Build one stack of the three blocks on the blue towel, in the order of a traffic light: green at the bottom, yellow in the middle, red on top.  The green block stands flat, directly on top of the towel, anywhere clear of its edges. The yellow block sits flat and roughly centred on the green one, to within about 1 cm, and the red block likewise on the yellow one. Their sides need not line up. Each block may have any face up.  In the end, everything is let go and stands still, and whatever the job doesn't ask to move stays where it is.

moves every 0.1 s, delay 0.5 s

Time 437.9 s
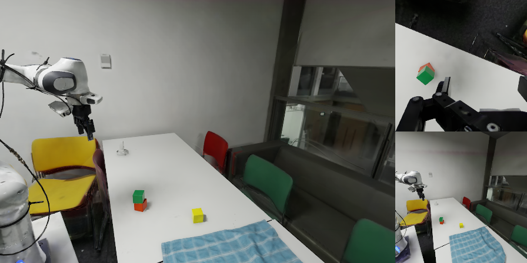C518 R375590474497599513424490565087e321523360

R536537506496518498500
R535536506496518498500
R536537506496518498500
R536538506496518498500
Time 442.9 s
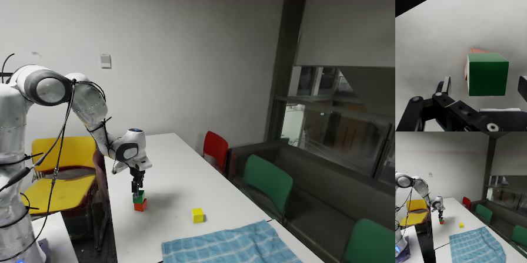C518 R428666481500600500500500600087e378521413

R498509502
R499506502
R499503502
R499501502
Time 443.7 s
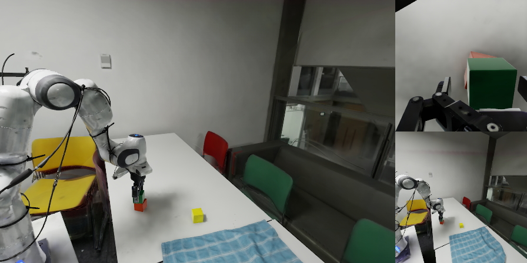C518 R428673482499600500500500600087e382524416

hold
hold
hold
hold
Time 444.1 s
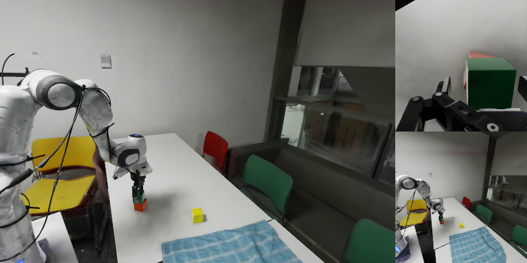C518 R428673482499600500500500600087e382524416

hold
R499499500500499500460
R499499500500499500460
R499499500500499500460
R499499500500500500460
R499499500500500500460
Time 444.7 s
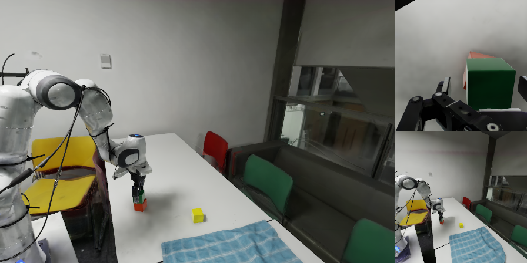C518 R428673482500600500500500600087e382525416

R500499500500500500460
R500499500500500500460
R499499500500500500460
R499499500500500500460
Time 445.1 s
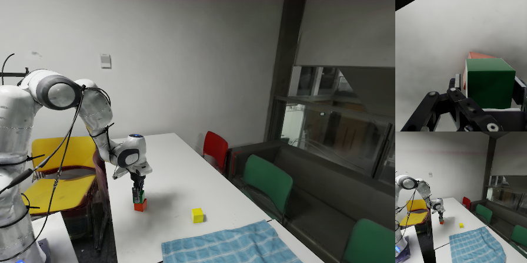C518 R428673482500600500500500600058e382525416

R499499500
R500499500
R500499500
R500499500
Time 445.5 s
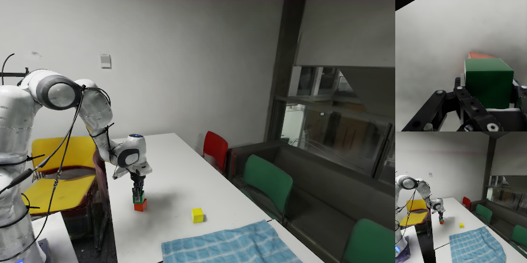C518 R428673482500600500500500600050e382524416

R500500500
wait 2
R500499500
R500499500
R500499500
R501487499
R501475498
R509469489
R515466479
R523474468
R527484460
R527493458498499503490
R527500457498499503490
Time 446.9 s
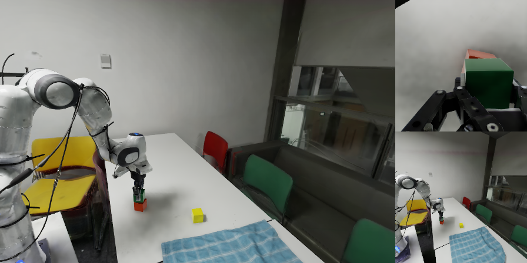C518 R429670483501600501500499600050e381524415

R526503458499499503490
R525505460499500503490
R526506461
R527508461
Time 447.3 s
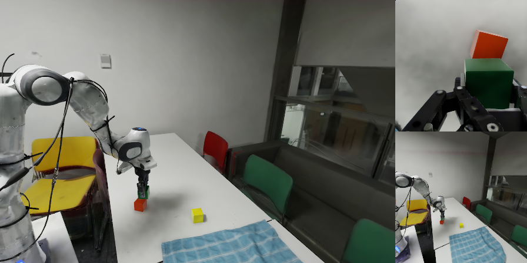C518 R437663477502600501500499600050e378521411

R527509463500499503490
R529510464500499503490
R532511466
R533511469
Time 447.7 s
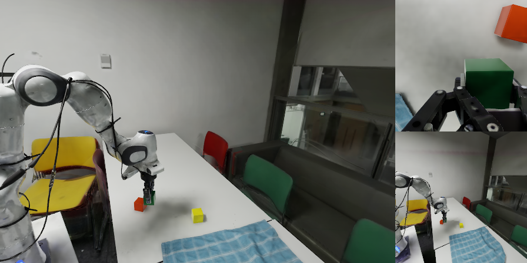C518 R447663466502600500500500600050e380520408

R535512469
R535512469
R535512469501500503490
R536512469501500503490
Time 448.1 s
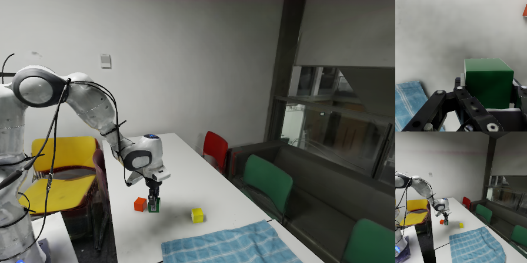C518 R455663454502600499500501600050e382521405

R536512468501500503490
R535512469501500503490
R534513468501500503490
R534513467501499503490
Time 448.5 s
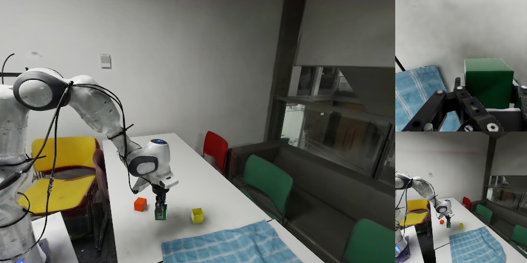C518 R465665444502600498500502600050e386522403

R534513468501499504490
R534513467501499504490
R535513467501500504490
R534514468501500504490
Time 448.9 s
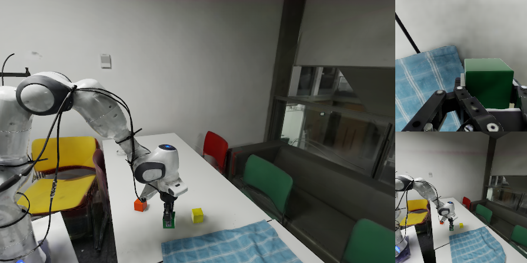C518 R475666434503600499500501600050e392525401

R534515468501500504490
R532516470501500504490
R529516473501499504490
R523515478501499504490
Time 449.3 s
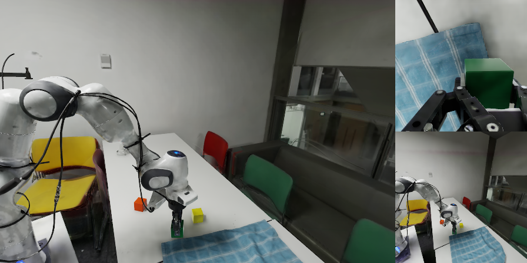C518 R485668423503600499500501600050e397528399

R519515483502499504490
R515514486502500504490
R512513488502500504490
R510512489501500504490
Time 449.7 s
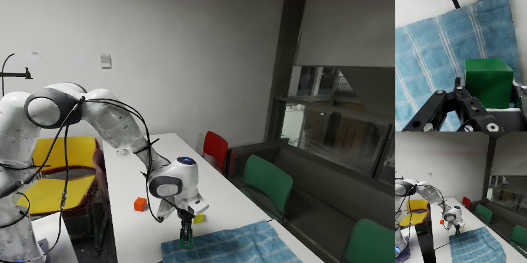C518 R495670413503600498500502600050e403532396

R507511491501499503490
R505512493501499503490
R504513493502499503490
R504514493502500503490
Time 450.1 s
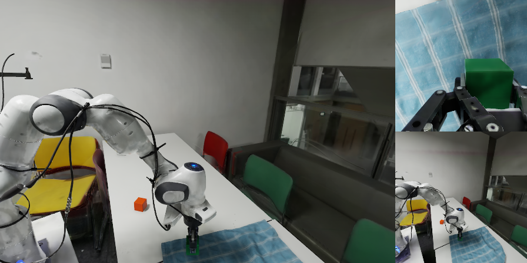C518 R501673408503600498500502600050e407536395

R504514493502500503490
R503512494502500503490
R502510496502500503490
R501508497502500503490
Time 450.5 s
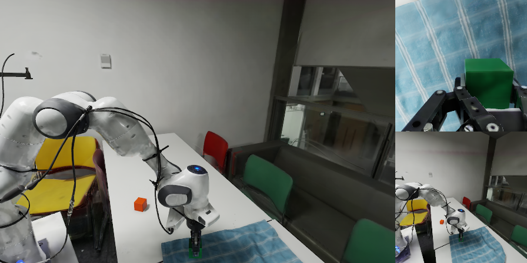C518 R503674406503600498500502600050e409538394

R500507497502500503490
R500507497501500503490
R499507497501499503490
R500506497
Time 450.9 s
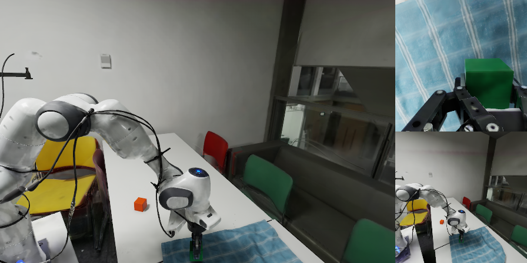C518 R504676405502600498500502600050e410539394

R500504498
R500502499
hold
hold
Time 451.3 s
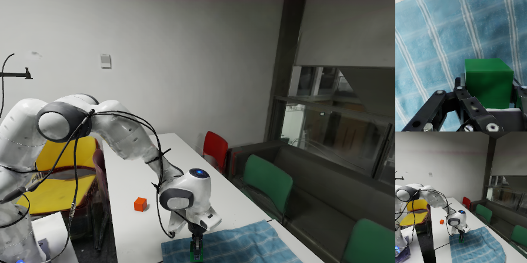C518 R504676405502600499500501600050e410540394

hold
hold
hold
hold
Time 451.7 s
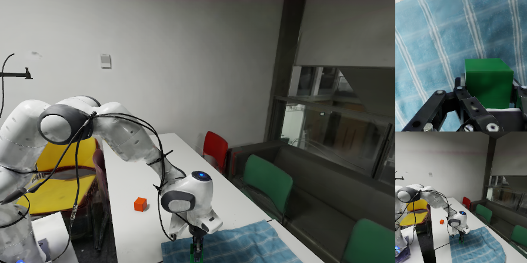C518 R504678404500600499499501600050e412541393

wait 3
R499504501
R499508501
R499511501
R500513500
R501513500
R503513501
R505513501
R506511501
R507509501501501497490
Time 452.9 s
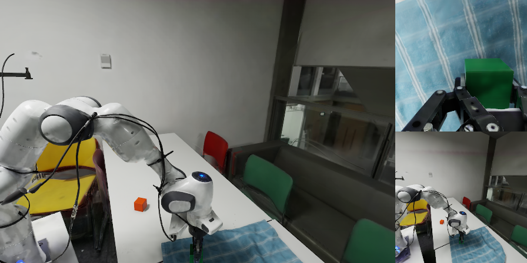C518 R503679404499600499499501600050e412541393

R508506501501501497490
R508505501501500497490
R508504501501500497490
R507504501501500497490
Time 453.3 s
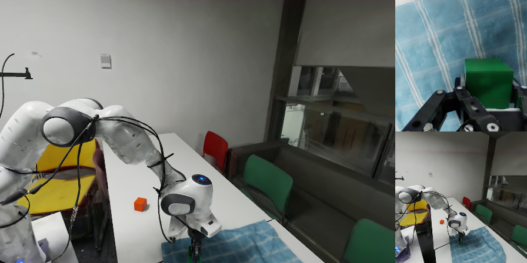C518 R502682404497600499499501600050e413542394

R506504500
R504503500
R502502500
hold
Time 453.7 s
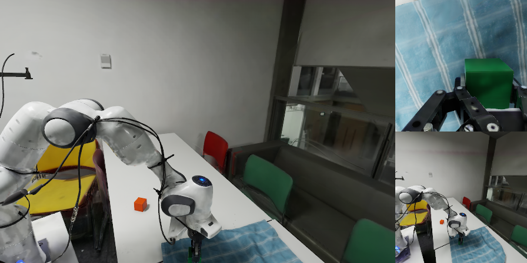C518 R502683404497600499499501600050e413543394

hold
hold
hold
R500499499500500500537
